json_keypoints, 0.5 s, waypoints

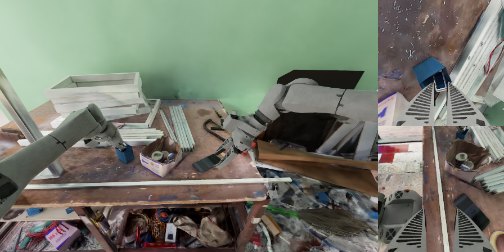R 531 -109 175, 3 50 -86, 100 -6 0, 71. L 697 387 112, 55 2 -83, 71 52 48, 27. Base. Camera 49 24 655, 84 0 -54, 0 -100 1
{"right": {"points": [527.2, -169.2, 278.9, 485.5, -106.1, 175.2, 576.1, -111.8, 175.1]}, "left": {"points": [631.0, 384.4, 211.9, 714.1, 399.0, 123.4, 680.7, 374.6, 100.6]}, "base": [0.0, 0.0, 0.000]}

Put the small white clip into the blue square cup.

{"right": {"points": [527.2, -169.1, 279.1, 485.2, -106.0, 175.5, 576.4, -111.9, 175.3]}, "left": {"points": [631.8, 384.2, 207.9, 720.8, 402.0, 123.4, 676.6, 370.0, 93.2]}}
